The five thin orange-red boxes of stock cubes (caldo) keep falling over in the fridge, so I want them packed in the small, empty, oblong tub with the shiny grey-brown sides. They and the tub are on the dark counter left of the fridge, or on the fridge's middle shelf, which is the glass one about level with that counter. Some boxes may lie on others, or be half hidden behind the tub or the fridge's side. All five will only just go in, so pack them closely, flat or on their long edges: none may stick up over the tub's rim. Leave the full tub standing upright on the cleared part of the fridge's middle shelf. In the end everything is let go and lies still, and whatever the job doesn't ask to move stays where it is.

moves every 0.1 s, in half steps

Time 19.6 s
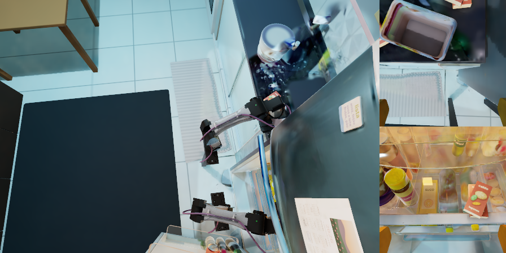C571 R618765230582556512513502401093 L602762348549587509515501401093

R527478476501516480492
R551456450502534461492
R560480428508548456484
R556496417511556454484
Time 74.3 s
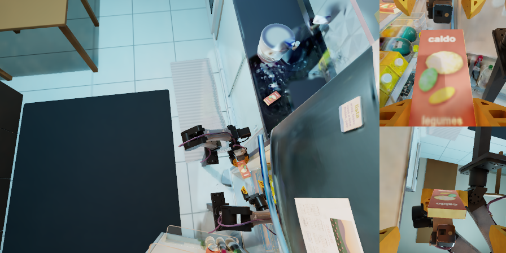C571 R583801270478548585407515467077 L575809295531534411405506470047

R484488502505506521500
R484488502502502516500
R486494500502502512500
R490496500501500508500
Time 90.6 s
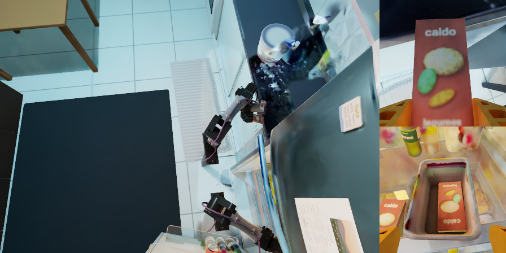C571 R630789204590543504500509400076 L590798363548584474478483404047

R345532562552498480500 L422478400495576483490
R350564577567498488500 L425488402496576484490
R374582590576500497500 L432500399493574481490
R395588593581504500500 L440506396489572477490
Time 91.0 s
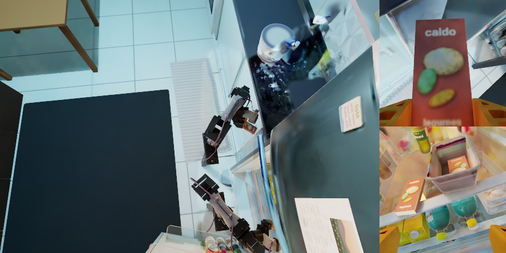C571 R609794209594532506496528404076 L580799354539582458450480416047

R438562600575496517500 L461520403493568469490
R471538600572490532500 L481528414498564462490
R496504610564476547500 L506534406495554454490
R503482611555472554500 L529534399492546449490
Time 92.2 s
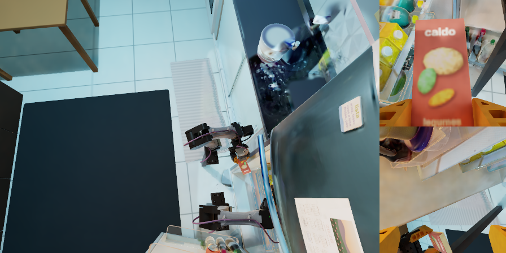C571 R605789259535571561479570431076 L577814300529553420405506470047

R415548511531532596500 L500470460483500478490
R410544508537538598500 L492482471486500488490
R411536513539540599500 L495484481489500492490
R407536524542538605500 L500484486491500491490
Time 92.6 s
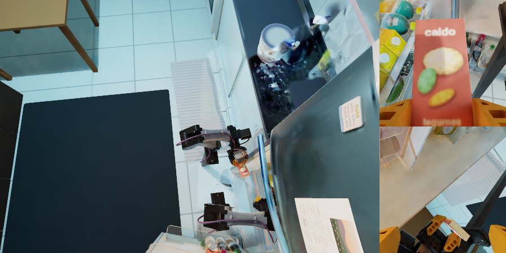C571 R599793259520572566447565445076 L575814297530550419405506469047

R403528541541532609500 L504480489490502489490
R405516551537526610500 L507480491492502487490
R409506556532520604500 L507480491492502485490
R412502558527514601500 L507480491492502485490
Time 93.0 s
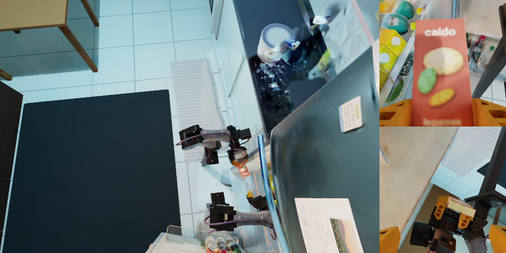C571 R590797265497565576416540463076 L575814296530550419405506468047

R418502549522512590500 L505482491492502487490
R425500540518512580500 L503486493495502491490
R443504525511508557500 L501492496497502494490
R458510516506504538500 L500496498
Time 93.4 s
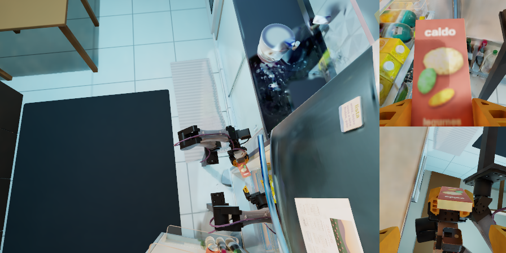C571 R586798270485558580408521468076 L575811295532546417405510469047

R463508510503502530500
R465506507502502526500
R466504505504502524500
R466504505503502522500
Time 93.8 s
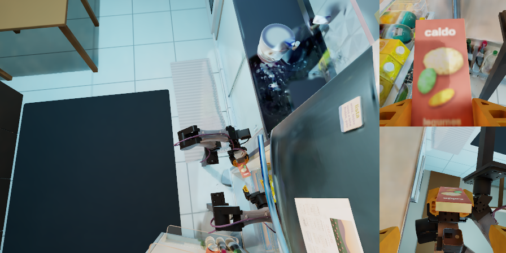C571 R585798271484558580407518468076 L575811295532545417405510469047

R466504505503502522500
R466504505503502522500
R472500504503500518500
R478496503502500514500
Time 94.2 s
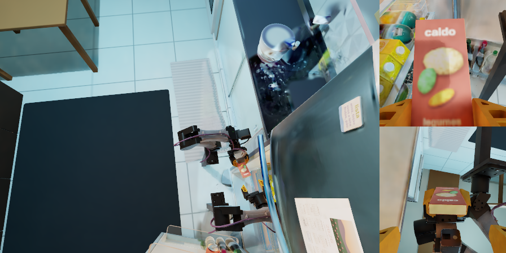C571 R583799271482556581406514469076 L575811295532545417405510469047

R482494503502500512500
R486496500501500508500
R490498500
R496500499
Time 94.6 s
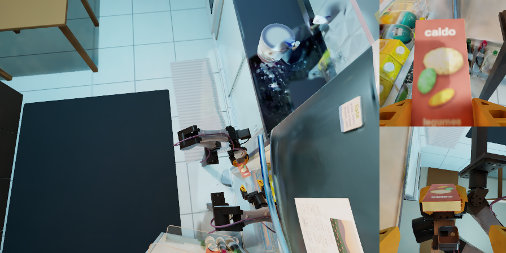C571 R581799271479555581405510469076 L575811295532545417405510469047

hold
hold
hold
R500506510
R497512521
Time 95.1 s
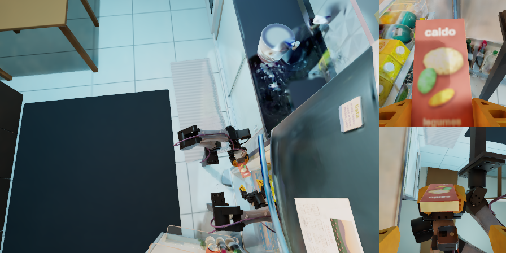C571 R581799271478555581405509469076 L575811295532545417405510469047

R497520533
R506522542501500492500
R515522544502502488500
R519522548504504487500
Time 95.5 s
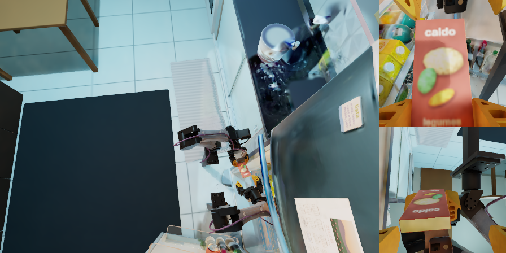C571 R576804277473555579406504465077 L575812295532546417406510469047

R523520543504506485500
R524514541504506485500
R522508537506502487500 L499492494494502499490
R518502536508500487500 L498486488490506498490
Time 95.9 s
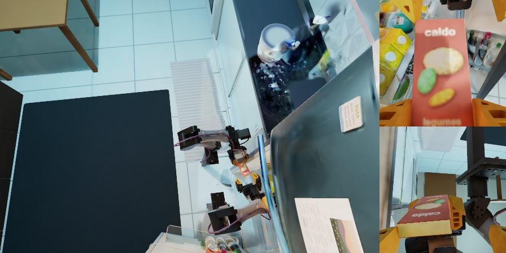C571 R577808280476558578405503469077 L576814297534552421406510466047

R517494530512498486500 L496480484487508496490
R514488528512496484500 L495476483485508496490
R514484524514494484500 L495472481483510494490
R512484525514494484500 L495472479481510495490
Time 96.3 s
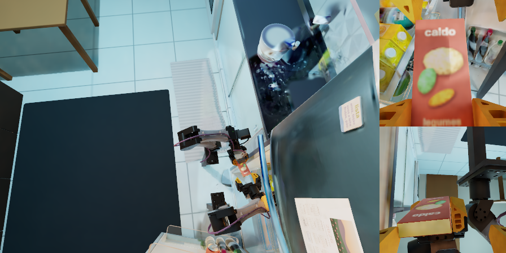C571 R577809281477559578404501470077 L576815298534553423407510466047

R511484523514494484500 L495472479481510495490
R511484523514494484500 L495472479481510493490
R511484523514492484500 L495472479481510495490
R511484523516492483500 L495472479481510495490
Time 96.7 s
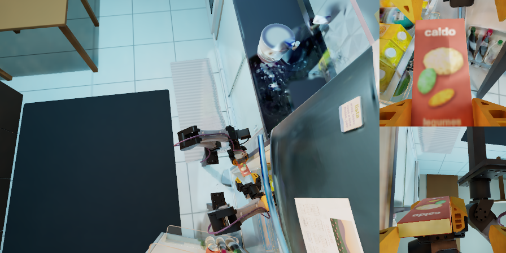C571 R577809281477559578404501471077 L576815298534553423407510466047

R517472507518502473500 L495472479481510495490
R525460490521512462500 L495472479481510495490
R528454482520518457500 L495472481483510494490
R531460475516522459500 L498480488489506496490
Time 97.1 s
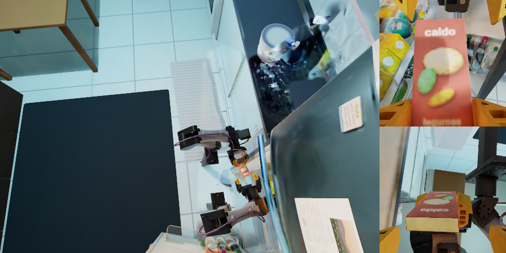C571 R577804279488555582404514477077 L575813296532548418406509468047

R528474482509516468500 L501488494493504497490
R526484488506512475500 L504492497
R526488496505506481500 L504496499
R526490498504504483500 L504498501
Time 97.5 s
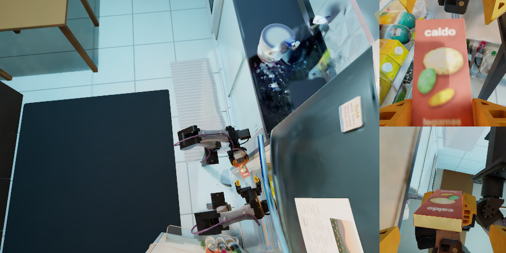C571 R578803277495554584404520482077 L575812295531545416405509470047

R526490500504502483500 L505498503
R526490500504502483500 L505498503
R526490500504502483500 L505498503
R526490500504502483500 L505498503
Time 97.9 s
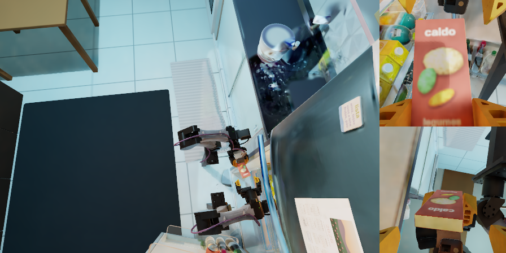C571 R578803277496554584404520483077 L575811295531545416405510470047

R522492501504502485500 L505500503
R518492501502500488500 L502500502
R512494502502500490500
R506496501501500494500
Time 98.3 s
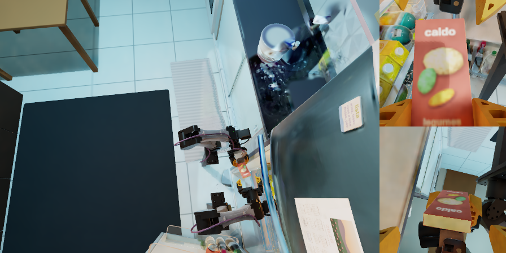C571 R580802277499553585405525483077 L575811295531545416405510470047

R504496501
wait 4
R497502505499498504500
R496506511497494509500
R494510517496490513500
